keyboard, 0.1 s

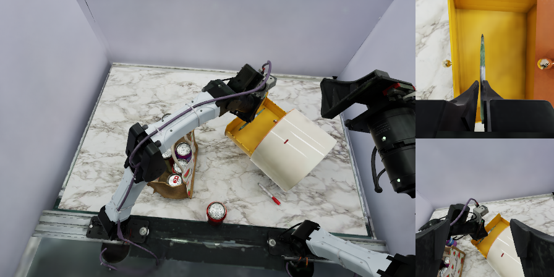R 263 313 281, -2 -2 100, 96 28 3, 90. L 167 665 456, 59 72 36, 66 -17 -74, 7. Camera 855, 1 88 48, 100 -2 0

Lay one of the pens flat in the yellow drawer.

L> d11 f5 l1 x7
